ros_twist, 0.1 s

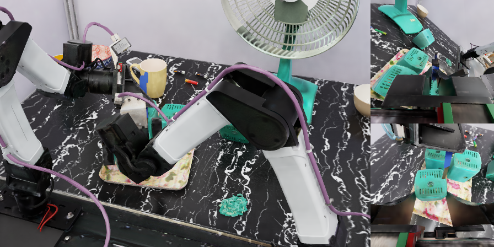R 198 155 71, 84 40 -35, 43 -90 0, 83. L 290 144 148, 36 -93 -13, -79 -37 49, 11. Camera -475 -183 714, 76 23 -61, 30 -95 0

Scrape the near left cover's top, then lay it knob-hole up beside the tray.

right_twist: {linear: {x: 0.000, y: 0.000, z: 0.000}, angular: {x: 0.00, y: 0.00, z: 0.00}}
right_gripper: {position: 0.042}
left_twist: {linear: {x: -0.060, y: 0.053, z: -0.050}, angular: {x: -0.03, y: 0.15, z: 0.06}}
left_gripper: {position: 0.000}
